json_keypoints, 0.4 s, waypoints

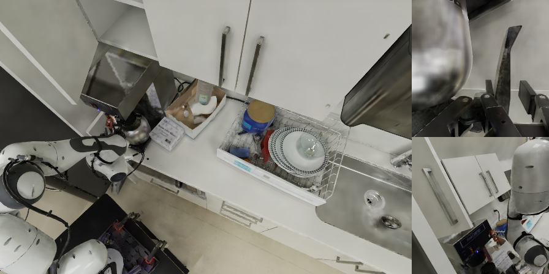R 446 473 136, 42 85 -31, -86 48 15, 36. Camera 338 -293 1185, 34 29 -89, 64 -77 -1
{"arm": {"points": [395.7, 371.2, 174.0, 470.3, 459.9, 132.0, 421.8, 487.0, 140.7]}}

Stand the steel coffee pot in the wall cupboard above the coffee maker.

{"arm": {"points": [394.5, 374.6, 166.8, 454.6, 471.0, 126.8, 437.3, 480.9, 129.8]}}
